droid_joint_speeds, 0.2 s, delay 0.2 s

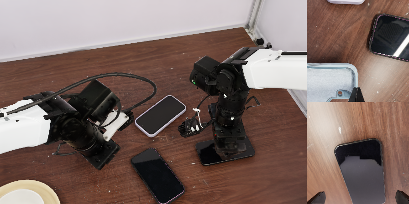R joints 30 97 65 -60 -1 -48, 243 -256 60, -4 -2 -100, 98 -20 -4, 92. L joints -55 115 87 -44 1 2, 261 31 71, 18 -27 -95, -83 -55 0, 1. Camera -124 2 705, 63 -14 -76, -22 -98 0

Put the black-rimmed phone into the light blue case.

[0.01, 0.01, 0.01, -0.01, -0.02, 0.02, 0.00, -0.41, -0.08, -0.20, 0.13, -0.03, -0.09, 1.00]
